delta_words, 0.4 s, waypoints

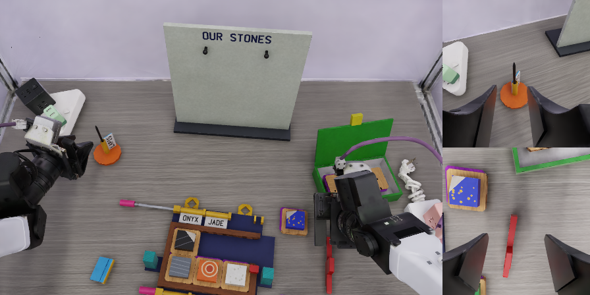R 242 782 301, 2 85 53, 100 -3 0, 69. L -299 721 478, 34 11 93, 94 1 -34, 35. Camera 861, 0 84 54, 100 -1 0

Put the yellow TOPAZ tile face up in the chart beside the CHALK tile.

R right 18 up 16 away 90 tipaway 7 ccw 8 tipleft 2 open 1 L right 0 tipaway 0 open 1
